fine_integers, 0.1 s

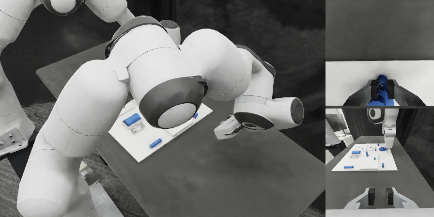R 559 -299 133, -1 71 -70, 100 2 0, 20. L 618 74 32, 0 0 -100, 2 -100 0, 14. Camera -78 -716 922, 45 54 -71, 76 -64 0
55901,-29949,13320,-17395,-17698,-7227,2016,61780,7442,3158,-31402,-312,-26,1416

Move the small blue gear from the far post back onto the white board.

55903,-29951,13314,-17398,-17701,-7221,1992,61630,7425,5283,-31402,-310,-10,0
